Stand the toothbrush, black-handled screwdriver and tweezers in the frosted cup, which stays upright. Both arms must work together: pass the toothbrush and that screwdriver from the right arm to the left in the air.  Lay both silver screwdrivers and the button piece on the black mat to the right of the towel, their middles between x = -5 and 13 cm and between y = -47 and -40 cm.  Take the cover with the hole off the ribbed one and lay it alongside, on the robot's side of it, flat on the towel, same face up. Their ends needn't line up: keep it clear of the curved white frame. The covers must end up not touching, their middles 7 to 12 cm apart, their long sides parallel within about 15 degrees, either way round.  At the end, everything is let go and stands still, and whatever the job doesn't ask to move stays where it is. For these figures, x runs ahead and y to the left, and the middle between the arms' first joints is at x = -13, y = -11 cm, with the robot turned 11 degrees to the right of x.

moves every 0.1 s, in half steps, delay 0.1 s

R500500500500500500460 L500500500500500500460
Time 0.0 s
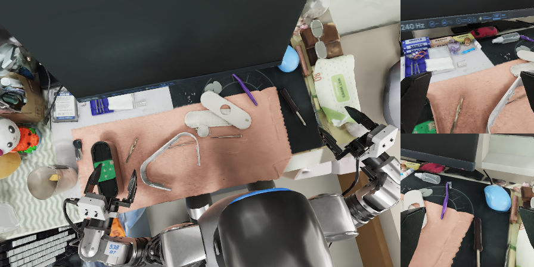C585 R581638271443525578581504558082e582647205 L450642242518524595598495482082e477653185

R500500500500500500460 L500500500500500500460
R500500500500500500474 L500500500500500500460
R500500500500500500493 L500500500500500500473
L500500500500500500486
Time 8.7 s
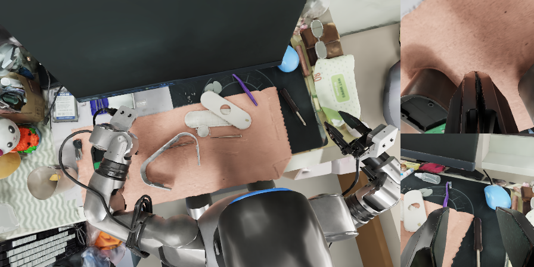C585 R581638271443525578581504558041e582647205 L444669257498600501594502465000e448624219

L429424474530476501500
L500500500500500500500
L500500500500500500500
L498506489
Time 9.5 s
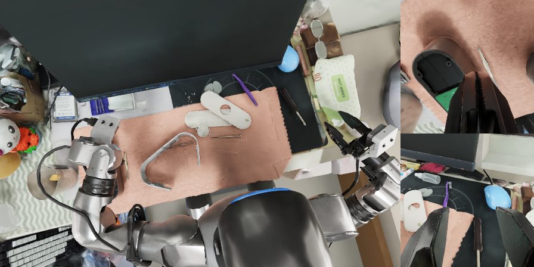C585 R581638271443525578581504558041e582647205 L438665252497600504596504473000e446620213

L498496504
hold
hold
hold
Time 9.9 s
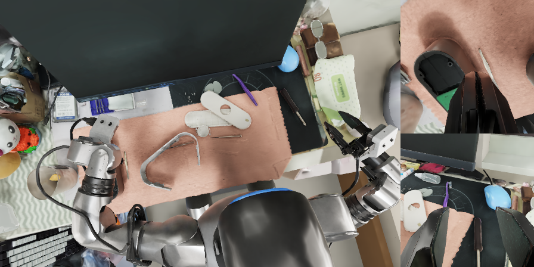C585 R581638271443525578581504558041e582647205 L438665252498600505596503473000e446620213

hold
L500500500501500502514
L500500500501500502514
L500500500500500500510
hold
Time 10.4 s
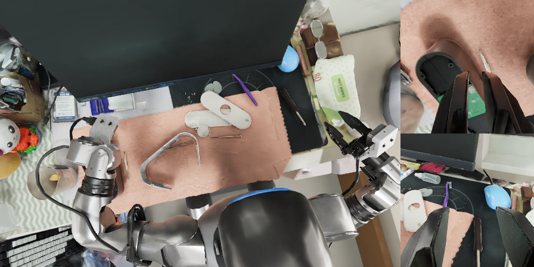C585 R581638271443525578581504558041e582647205 L438664253498600506596504473012e446620213

hold
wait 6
Le500500500
L499502498e500498500
Le500498500
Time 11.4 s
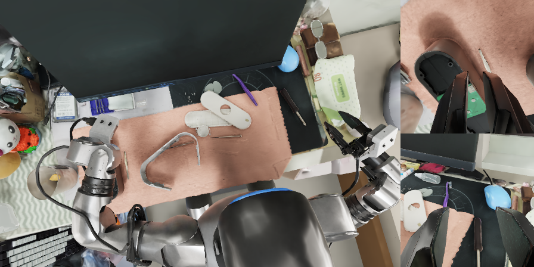C585 R581638271443525578581504558041e582647205 L438665252498600505596503473013e446619213

L497504499e499496498
L497506499e499496498
L498508497e499494498
L499508498499500503500e499492498
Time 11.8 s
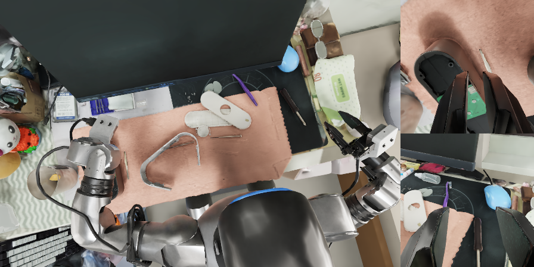C585 R581638271443525578581504558041e582647205 L438665252498600505596504474013e446619213

L499510498e499490498
L502512496e499490498
L504514495e499490496
L505512497502498499500e499490496
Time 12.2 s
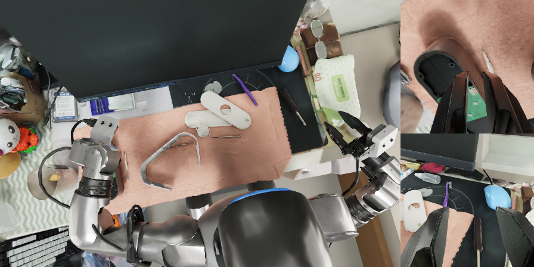C585 R581638271443525578581504558041e582647205 L437667252496600505596505474013e446617212

L506512498e499490496
L508510497502496499500e499490496
L511510498502496499500e499488496
L509510496503494498500e499488496
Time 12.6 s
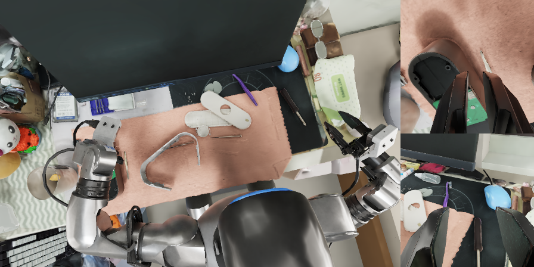C585 R581638271443525578581504558041e582647205 L438669252495600506597506475013e445615212

L512510496503494498500e498488494
L514508495503494498500e499490496
L515506494502492496500e499490496
L515504497503492498500e499490496
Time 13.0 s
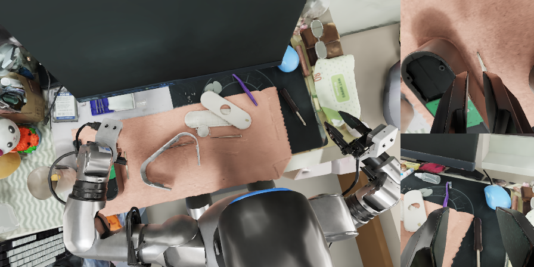C585 R581638271443525578581504558041e582647205 L439670251495600508597507479013e445614211

L517502496503490498500e499490496
L517500496503490498500e499490496
L515498494502488496500e499490496
L515498494501488497500e501490497
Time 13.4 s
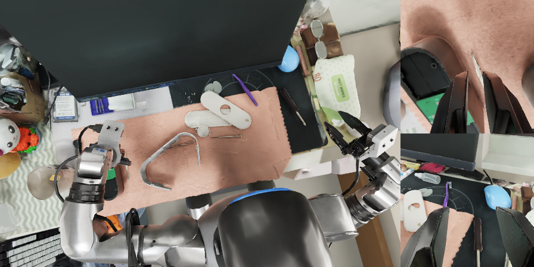C585 R581638271443525578581504558041e582647205 L441670250494599510599507485013e445612210

L514498495502490499500e501492497
L513498494501490497500e501494497
L511498495501490497500e501494497
L511496495499492498500e501494497
